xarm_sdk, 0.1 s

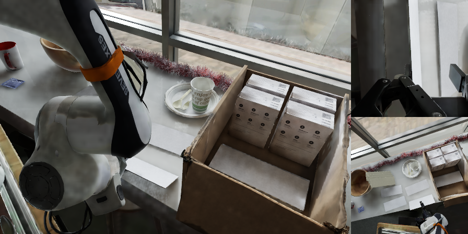R 327 -167 69, 59 38 -71, 70 19 68, 58. Camera 134 -542 603, 52 53 -68, 73 -69 2
arm.set_servo_cartesian([327.0, -167.0, 69.3, 136.2, -9.0, 113.6])
arm.set_gripper_position(557)

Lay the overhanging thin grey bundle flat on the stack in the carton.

arm.set_servo_cartesian([326.1, -165.2, 69.0, 136.1, -9.4, 114.5])
arm.set_gripper_position(560)
